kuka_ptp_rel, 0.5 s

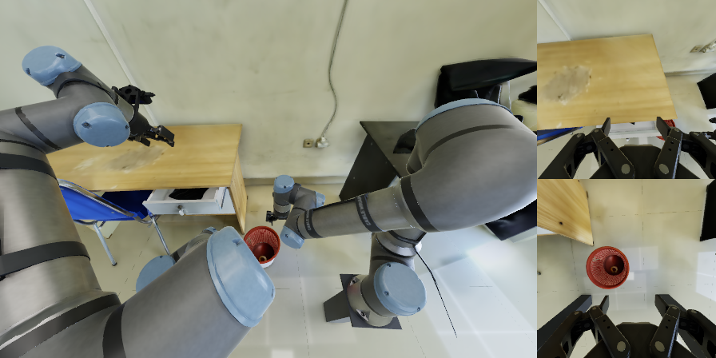R joints -25 -101 -132 -37 90 64, 296 -30 -199, 0 0 -100, 0 -100 0, 88. L joints -44 -54 -109 -85 71 42, 377 421 223, 48 3 -87, 0 -100 -3, 88. Camera -111 -2 548, 70 5 -72, 4 -100 -3

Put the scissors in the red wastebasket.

R: PTP_REL {A1 -15.72, A2 13.11, A3 3.01, A4 -16.28, A5 -0.04, A6 -16.84}
R: GRIP(87.6)
